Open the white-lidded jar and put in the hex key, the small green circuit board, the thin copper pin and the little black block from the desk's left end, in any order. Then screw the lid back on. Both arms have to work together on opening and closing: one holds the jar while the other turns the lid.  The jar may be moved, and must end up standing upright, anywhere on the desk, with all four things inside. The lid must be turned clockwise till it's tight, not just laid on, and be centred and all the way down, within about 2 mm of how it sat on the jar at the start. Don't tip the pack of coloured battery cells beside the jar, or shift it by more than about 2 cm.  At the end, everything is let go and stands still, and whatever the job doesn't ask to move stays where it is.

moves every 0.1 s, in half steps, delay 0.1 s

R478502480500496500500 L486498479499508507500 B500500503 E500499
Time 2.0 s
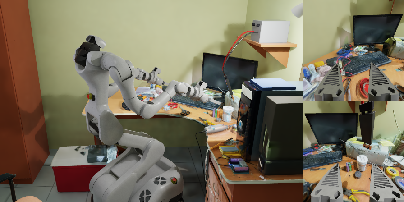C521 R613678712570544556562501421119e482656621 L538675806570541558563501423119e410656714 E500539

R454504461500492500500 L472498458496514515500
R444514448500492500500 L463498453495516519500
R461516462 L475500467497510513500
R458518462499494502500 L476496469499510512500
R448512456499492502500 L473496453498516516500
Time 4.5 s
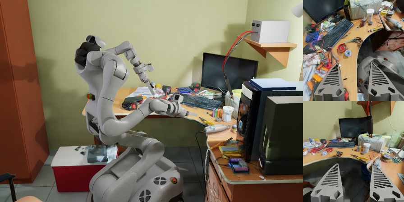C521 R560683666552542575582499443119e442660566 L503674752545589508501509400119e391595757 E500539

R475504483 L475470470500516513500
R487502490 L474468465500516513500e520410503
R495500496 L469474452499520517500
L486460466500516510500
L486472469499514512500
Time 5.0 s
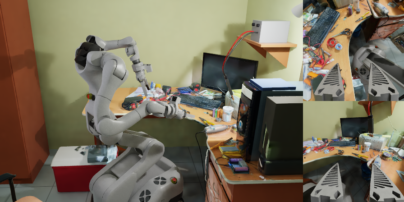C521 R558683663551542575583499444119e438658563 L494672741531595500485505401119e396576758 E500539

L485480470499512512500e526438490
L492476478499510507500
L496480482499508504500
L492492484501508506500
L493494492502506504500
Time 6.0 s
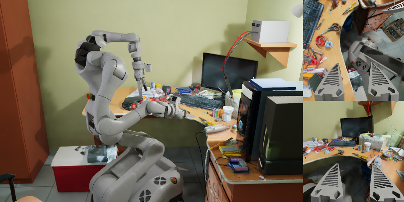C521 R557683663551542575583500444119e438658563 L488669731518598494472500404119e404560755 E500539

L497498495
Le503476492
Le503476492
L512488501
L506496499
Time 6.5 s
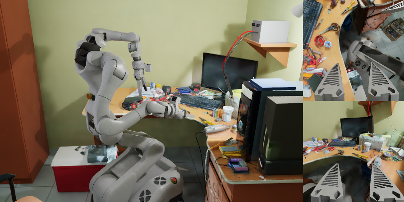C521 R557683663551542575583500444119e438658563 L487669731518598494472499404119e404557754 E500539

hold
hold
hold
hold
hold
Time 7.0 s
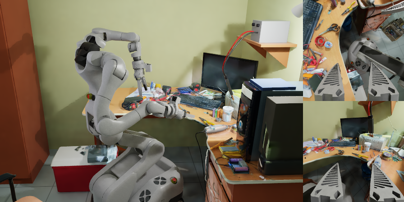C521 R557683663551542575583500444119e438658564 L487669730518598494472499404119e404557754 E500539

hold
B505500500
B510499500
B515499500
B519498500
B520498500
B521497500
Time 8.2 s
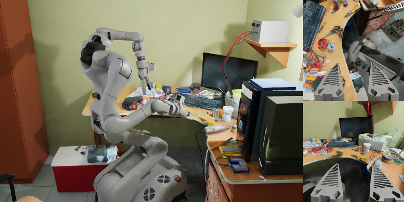C521 R565683669551542575583500444119e445658569 L495669736518598494472499404119e412556759 E500539

B521497500
B521497500
B521497500
B521496500
B521496500
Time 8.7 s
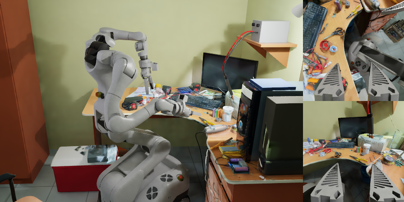C521 R570683672551542575583500444119e451658572 L500669739518598494472499404119e417556762 E500539

B521496500
B521496500
B521497500
B521497500
B521497500
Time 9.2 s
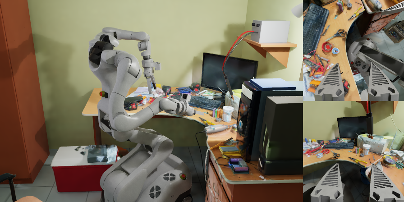C521 R575683675551542575583500444119e456658575 L505669742518598494472499404119e422556766 E500539

B521497500
B521496500
B520496500
B520496500
B520496500
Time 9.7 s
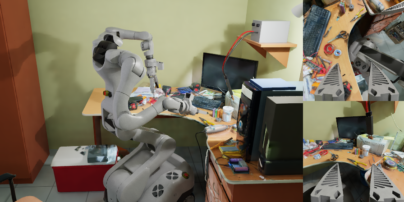C521 R580683678551542575583500444119e461658578 L510669746518598494472499404119e427556769 E500539

B521497500
B521497500
B521497500
B521497500
B521496500
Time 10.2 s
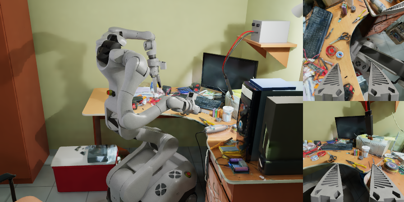C521 R585683682551542575583500444119e466658582 L515669749518598494472499404119e432556772 E500539

B521496500
B521496500
B521496500
B521497500
B521497500
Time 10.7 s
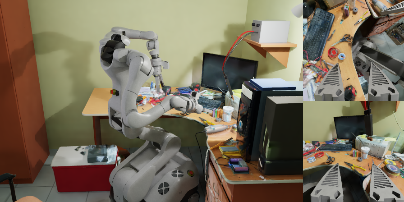C521 R591683685551542575583500444119e471658585 L520669752518598494472499404119e437556775 E500539

B521497500
B521497500
B521496500
B521496500
B521496500
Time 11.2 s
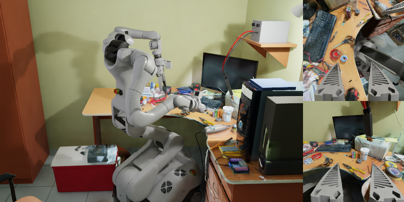C521 R596683688551542575583500444119e476658588 L526669755518598494472499404119e442556779 E500539

B521496500
B521497500
B521497500
B521497500
B521496500
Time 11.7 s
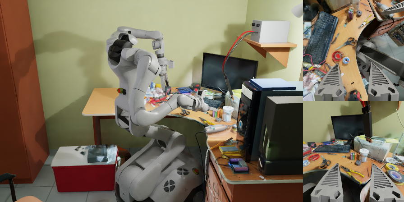C521 R601683691551542575583500444119e481658591 L531669759518598494472499404119e448556782 E500539

B521496500
B521496500
B521496500
B521497500
B521497500
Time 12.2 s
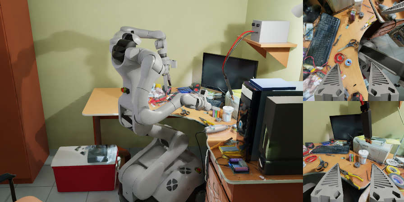C521 R606683695551542575583500444119e486658595 L536669762518598494472499404119e453556785 E500539

B521497500
B521497500
B521496500
B521496501
B521496500
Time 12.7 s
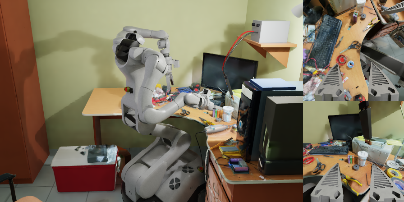C521 R611683698551542575583500444119e492658598 L541669765518598494472499404119e458556788 E500539

B521496500
B521497500
B520497500
B520497500
B520497500
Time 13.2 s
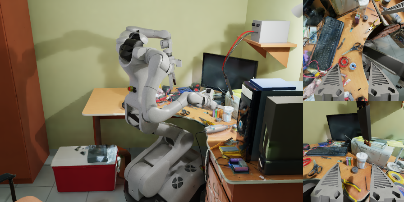C521 R616683701551542575583500444119e497658601 L546669768518598494472499404119e463556792 E500539

B521496500
B521496500
B521496500
B516497500
B511498500
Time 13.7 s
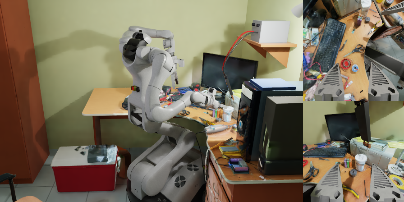C521 R621683704551542575583500444119e501658604 L551669771518598494472499404119e467556794 E500539

B507498500
hold
hold
hold
hold
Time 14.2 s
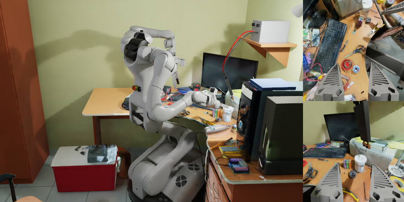C521 R622683705551542575583500444119e503658606 L552669772518598494472499404119e469556796 E500539

hold
R517524508503500500473
R533546516505502497473
R541556522505502497490
R530534514
R532532515502502497500
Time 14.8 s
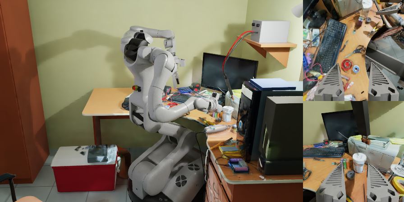C521 R629692708552539576582501443091e506660609 L552669772518598494472499404119e469556796 E500539

R538546523504504495500
R543550523504504495500
R544540535504502495500
R542534541
R537524537502502497500
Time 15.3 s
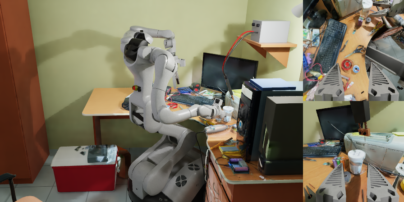C521 R638703714555535576581501441091e511663616 L552669772518598494472499404119e469556796 E500539

R531514532
R522510530
R519508528
R515506522
R514504518
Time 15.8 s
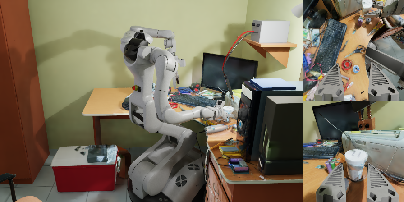C521 R643706721555534576581501441091e517665622 L552669772518598494472499404119e469556796 E500539

R512504514
R509504512
R507504513
R509504515
R509504515
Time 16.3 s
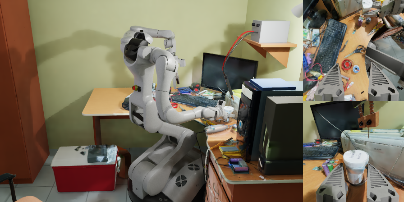C521 R645707723556534576581501441091e519665624 L552669772518598494472499404119e469556796 E500539

R505502509
R502502507
R502502504
hold
hold
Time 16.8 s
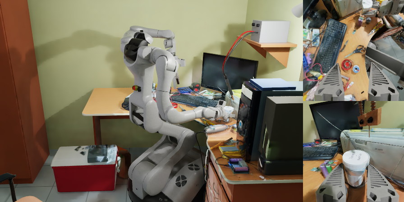C521 R646708724556534576581501441091e520665625 L552669772518598494472499404119e469556796 E500539

hold
hold
hold
hold
R500500500500500500460
R500500500500500500460
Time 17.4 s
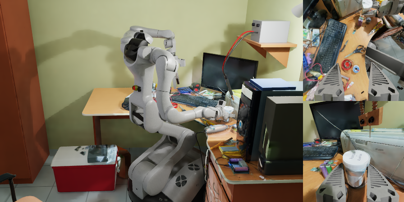C521 R646708724556534576581500441079e520665625 L552669772518598494472499404119e469556796 E500539

R500500500500500500460
R500500500500500500460
R500500500500500500460
L500500500500504500500
L500500497502508501500
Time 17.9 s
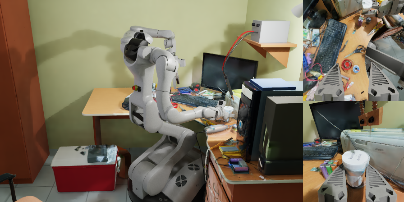C521 R646708724556534576581500441079e519665624 L553669772519598494471500404119e470556795 E500539

R479478491500496500490 L493506492502518504500
R461456482500492500490 L496506492503526502500e509488495
R466468478499494502490 L489512491500518503500e506478492
R455490473500492503490 L506496492501518498500
R440498466500488503490 L509496495503524500500
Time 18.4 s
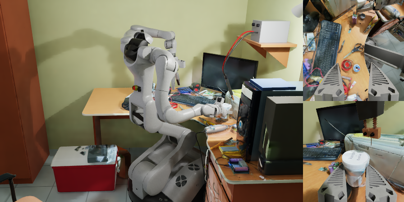C521 R639701722552534579584500445079e516664619 L552671771515599493456501410119e471554795 E500539

R431500461499488502490 L501502488502526501500
R456500475500492503490 L496504489502516501500e507474488
R451502487500492503490 L497504490502518501500e510464485
R438498492502488501490 L512490494504526498500
R432500492502486501490 L509494492503526500500
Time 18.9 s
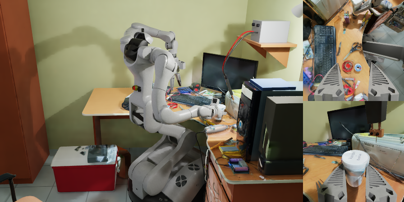C521 R625701717544534583589500454079e510661611 L552672770512599492439502421119e473550793 E500539

R436500510500488500490 L504500488503526500500
R438498527500488500490 L503502490503526500500e510474485
R435500538500486500490 L501502488502526501500e511474483
R460502522500492500490 L511492496501518498500
R459500526500492500490 L505498494503518500500
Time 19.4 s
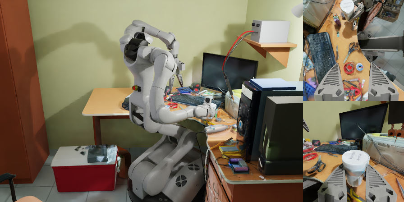C521 R611701723535534587593500463079e505659607 L552673767510599492425502434119e475546790 E500539

R447500538499488502490 L502502494503522500500
R441500543499486502490 L500502490502526501500
R461502527500492500490 L502500494502518501500
R459500529500492500490 L502502494503518500500
R449500539500488500490 L500504497503522500500
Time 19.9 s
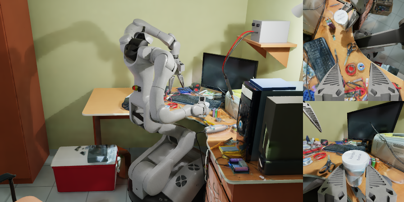C521 R598701732527534590596500471079e504659607 L552674766508599492414503448119e477545789 E500539

R444500542500488500490 L499504494502524501500
R462500529500492500490 L501502496502518501500
R462500529500492500490 L501502498502518501500
R450500537500488500490 L502504501504522501500
R444500542499488502490 L503506500504524501500
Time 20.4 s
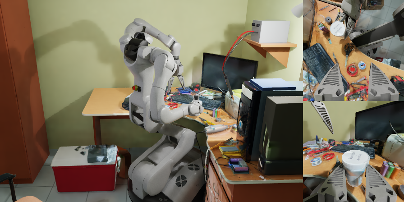C521 R585701742518534592598500481079e504659608 L551676765505600493406502465119e478544788 E500539

R463502527499492502490 L503504500502518501500
R463500527500492500490 L502504501502518501500
R450502537500488500490 L502504501503522500500
R444502542500486500490 L500504500503524500500
R463504527500492500490 L500502500502518501500
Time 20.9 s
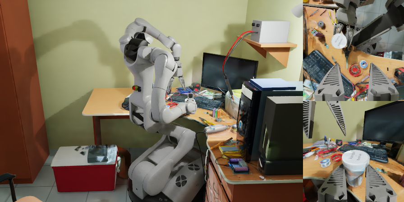C521 R572701752509534594600500490079e505660610 L551678765503600494401502483119e480544787 E500539

R462504526500492500490 L500504500503518502500
R449504536499488502490 L502506504504522501500
R445500544500488500490 L500508500504524501500e506510502
R465502528500492500490 L500504500502516501500e505508504
R469504524500494500490 L497508498500518503500
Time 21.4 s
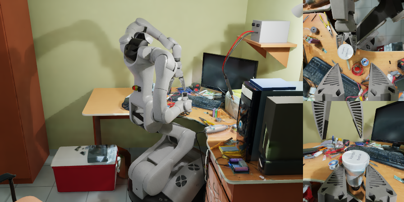C521 R561702760501534594600500499079e506661612 L551679764502600495400502500119e482544787 E500539

R463508527498494499490 L500508503503522502500
R467506525500494500490 L499506502503520502500
R477506520499494502490 L499506502502516501500
R486504512 L499504502503510500500
R489508507 L498504503503512500500
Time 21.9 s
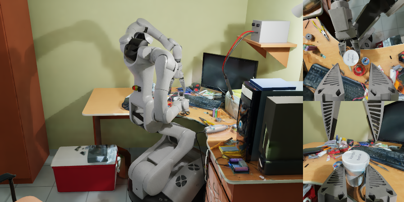C521 R553703765496534594600500504079e506662615 L551681764500600497401501514119e484544787 E500539

R488514506 L499506502503516502500
R488512509 L500504500502516501500
R491508508 L500504503502514501500
R492506507 L499504504502512501500
R495504503 L499504504503508500500
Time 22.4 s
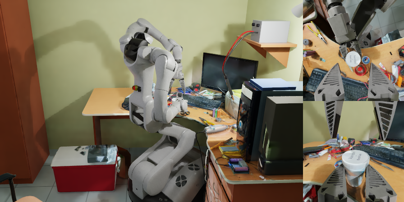C521 R550706767496535594600500504079e506662616 L551682763499600498404500527119e485544786 E500539

R495504503 L499504504503508500500e509492492
R495508503 L499504502502510501500e510492490
R496506502 L503498502502510501500
L503498505
L502498507
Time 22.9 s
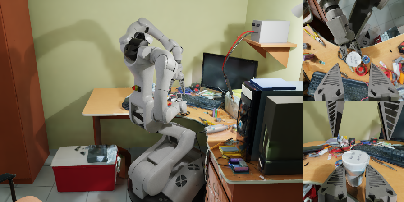C521 R550707767496535594600500504079e506662616 L551682763499600498405499532119e486544785 E500539

L501500506
L501500506
L501500506
L502500504
L500500503
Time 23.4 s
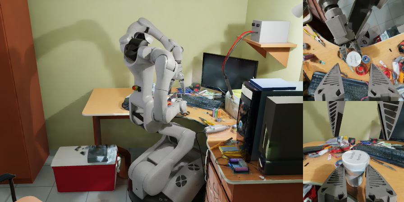C521 R550707767496534594600500504079e505662616 L551682764498600499405499532119e487544785 E500539

hold
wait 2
L502522494500500500483
L503540490500500500483
L503542492501498498494
L501536496
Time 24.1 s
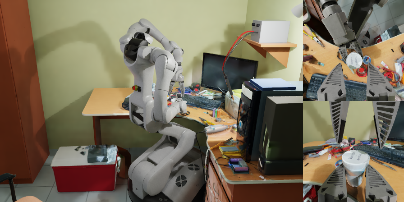C521 R550707767496534594600500504079e505662616 L551688762499600499406499533100e489546785 E500539

L498530496
L497526498
L500520500
L500518503
L502516504
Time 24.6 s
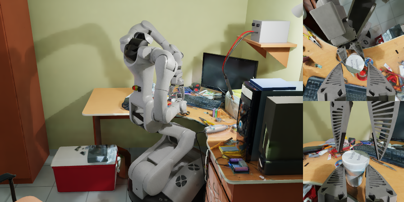C521 R550707767496534594600500504079e505662616 L551693761499600499406499533100e492549785 E500539

L500512503
L502512504
L502514504
L501510506
L501504506
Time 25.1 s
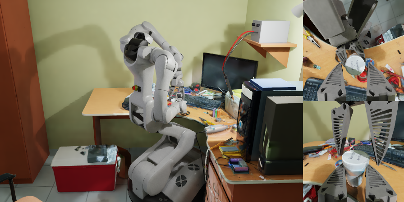C521 R550707767496534594600500504079e505662616 L551696761499600499406499533100e493551785 E500539

L503502505
L503502505
L502502504
hold
hold
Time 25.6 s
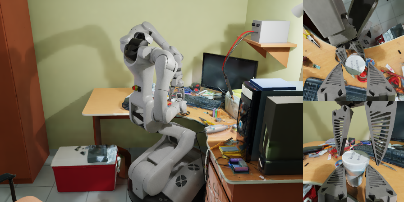C521 R550707767496534594600500504079e505662616 L551696761499600499405499532100e494551785 E500539

hold
hold
L500500500500500500460
L500500500500500500460
L500500500500500500460
L500500500500500500460
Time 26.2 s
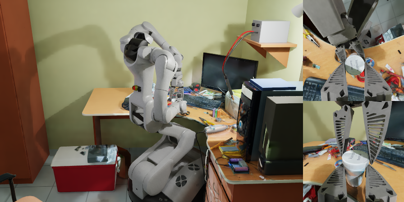C521 R550707767496535594600500504079e505662616 L551696761499600499405499532077e494551785 E500539

L500500500500500500460
L500500500500500500460
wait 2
R499498502 L500496500500492500490
R499494502 L500494500500484500490
R500492500 L502492501500472500490
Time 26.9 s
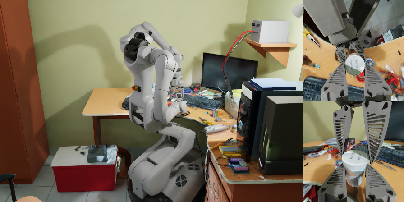C521 R550707767496534594600500504079e505662616 L551696762499600499404499527077e494551785 E500539

R500492500 L501492498500464500490
R498496499 L501496498500460500490
L501500498500460500490
L501500498500460500490
L501500498500460500490
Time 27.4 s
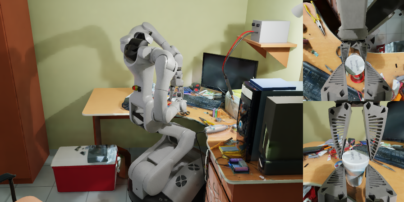C521 R550706768497534594600500504079e505662616 L551695762498600499400498492077e493553786 E500539

L501500498500458500490
L502500497500458497490e493528515
L502502497500460497490e494532518
L500502497498460499490
L502502497500460500490
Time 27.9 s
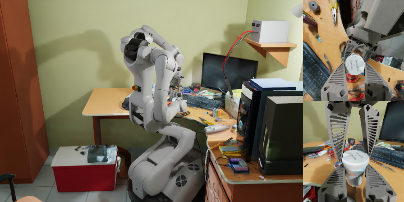C521 R550706768497534594600500504079e505662616 L551695762499600499411499455077e493559789 E500539

L502502497500458500490
L502504497498460499490
R496500499 L502504497498460499490
R496500499 L502504497498458499490e503524505
R496502499 L502506497498460499490e507514501
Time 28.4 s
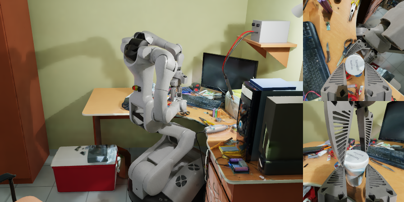C521 R550706767497535594600500504079e505662616 L550695762500600499434499425077e493567792 E500539

R496498499 L507498498500460500490
R497498500 L507500498500458500490
L508502499500476497490
L510500500500494497490e501486496
L510498497e501484496
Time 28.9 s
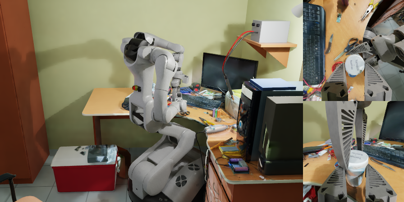C521 R550707767496535594600500504079e505662616 L550696762499600499455498411077e494569792 E500539

R499494502 L511494499
R499496502 L511496499
R499496502 L510498497
R499496502 L508498499
R499496502 L510496497
R499496502 L492474504500502497490
L475450509498506496490
L475454509500506497490
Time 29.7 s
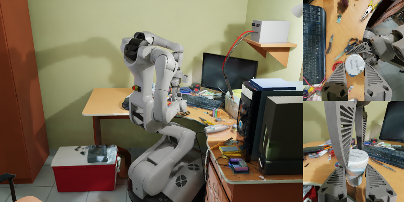C521 R549706768496535594600500505079e505662616 L549691763501600498453499412077e490565792 E500539

R504502498 L455482515500510500490e457464507
R503502500 L439496516500514500490e443468511
L445490515498514496490
R503502500 L444508512498514496490
R500504500 L434526512498514499490
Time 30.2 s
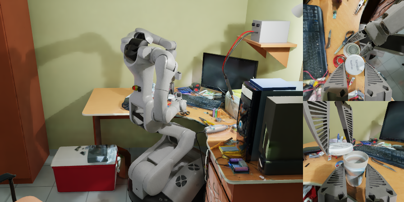C521 R549706768496534594600500504079e505662616 L535690768502600500442501418077e478561795 E500539

R500506500 L431534510497516500490e443494508
L459520501497508500490e471478498
L484510500498508496490
L467532507498514496490
R502502501 L451542504497516498490
